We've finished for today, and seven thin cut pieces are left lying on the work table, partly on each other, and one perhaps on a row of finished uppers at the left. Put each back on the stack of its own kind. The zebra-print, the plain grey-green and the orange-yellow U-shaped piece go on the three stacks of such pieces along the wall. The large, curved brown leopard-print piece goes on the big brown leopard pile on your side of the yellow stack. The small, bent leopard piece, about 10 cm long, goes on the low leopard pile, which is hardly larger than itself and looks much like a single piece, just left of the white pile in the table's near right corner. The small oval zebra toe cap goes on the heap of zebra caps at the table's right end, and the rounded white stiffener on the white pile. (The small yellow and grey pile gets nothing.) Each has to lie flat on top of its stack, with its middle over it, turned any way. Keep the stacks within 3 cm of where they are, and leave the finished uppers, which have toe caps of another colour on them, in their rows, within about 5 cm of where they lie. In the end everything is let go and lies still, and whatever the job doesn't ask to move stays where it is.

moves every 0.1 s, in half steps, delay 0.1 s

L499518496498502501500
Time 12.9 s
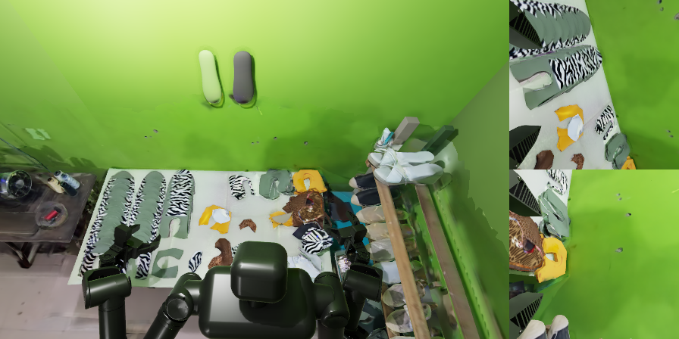C558 R581773368476526594597501524094e572796244 L389774345532559574591503459095e394765227

L500536492498504501500
L502574483487524506491
L502600475478544510491
L502614470471556514474
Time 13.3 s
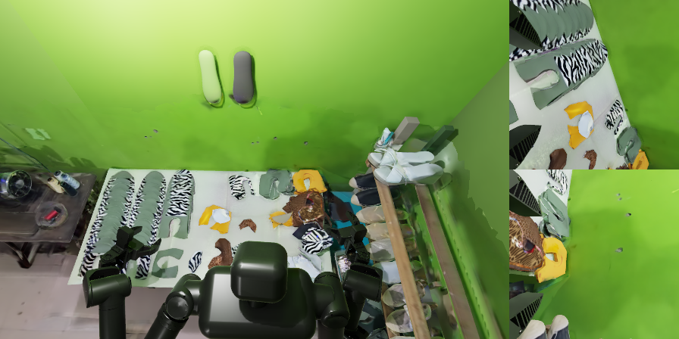C558 R581773368476526594597501524094e572796244 L389785343540566564582505444090e392760227

L501616471470562518478
L501612473471564524466
L499610471474562526476
L499602473480556524484
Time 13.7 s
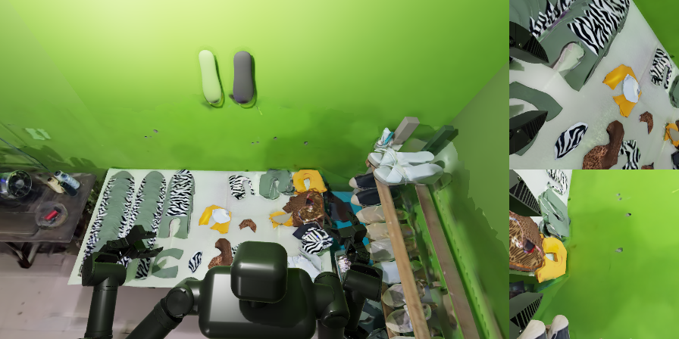C558 R581773368476526594597501524094e572796244 L389807338548583529548503412055e380750235

L500598475485550523494
L501584481490536517500
L500572485492524510500
L499552490495512505500
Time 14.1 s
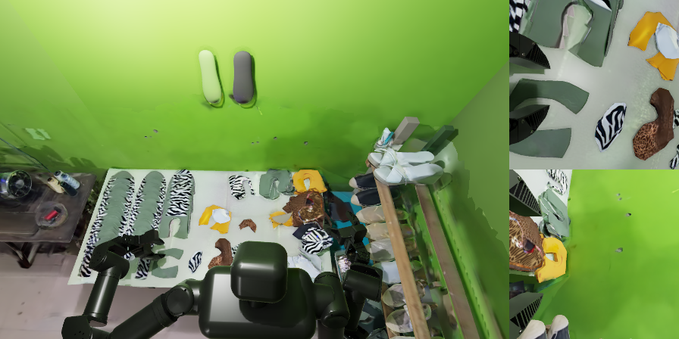C558 R581773368476526594597501524094e572796244 L389824335542590511522501403050e373746245

L500536494
L501518498
L501508498
hold
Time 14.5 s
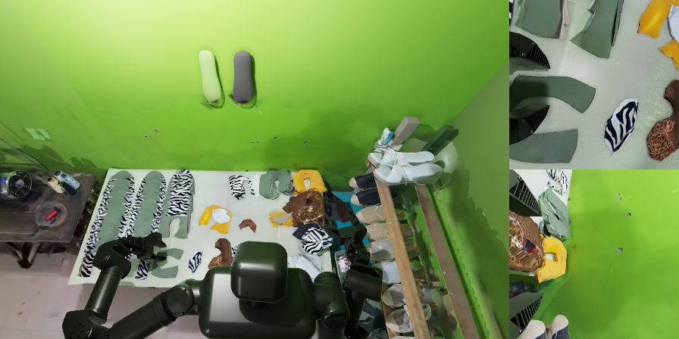C558 R581773368476526594597501524094e572796244 L389829334541591509521500402050e372746247

hold
L500504500496500499500
L501506502493500498500
L501506502493500498500
L500508500
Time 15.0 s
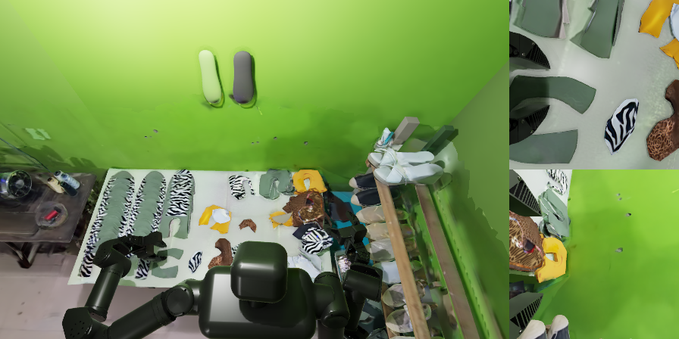C558 R581773368476526594597501524094e572796244 L388830334542591506521497402050e371746249

L500508500
L502508499
L502506499
L502508499
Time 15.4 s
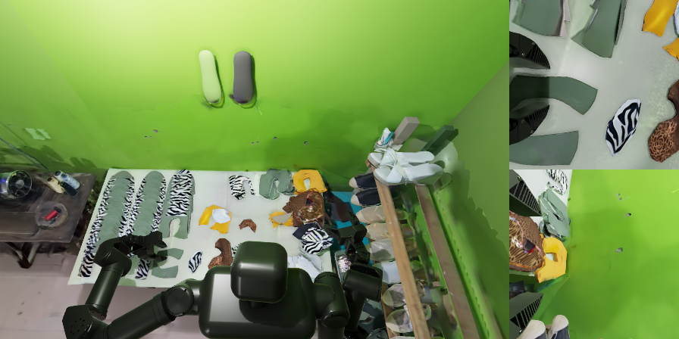C558 R581773368476526594597501524094e572796244 L389831334542591505521496402050e371746250

L500508500
L499508498
L499508496500500500500
L499508496502500501500
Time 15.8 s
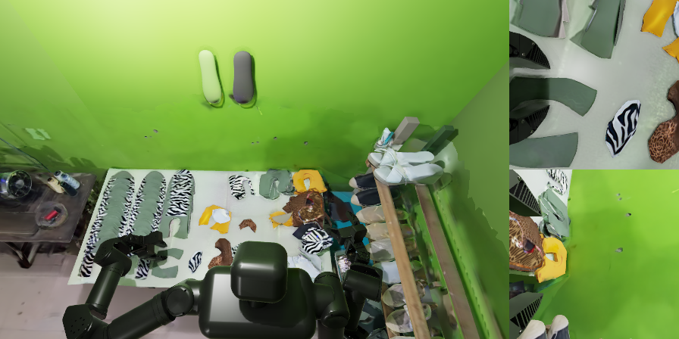C558 R581773368476526594597501524094e572796244 L389831335542590506520497402050e371746250

L500508494
L500508494
L500508494500498500500
L498508492
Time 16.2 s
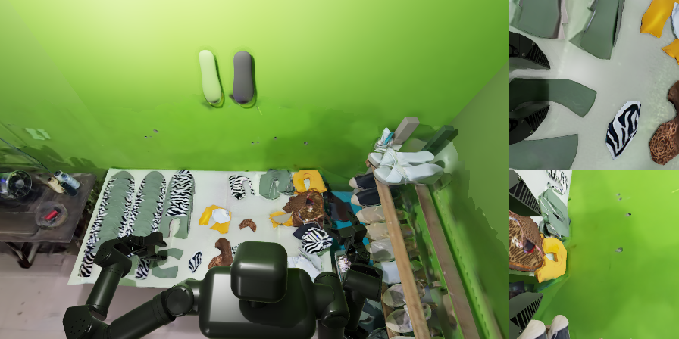C558 R581773368476526594597501524094e572796244 L389831335542590508520500402050e371746250

L500508492501500502500
L500500500500500500500
hold
hold
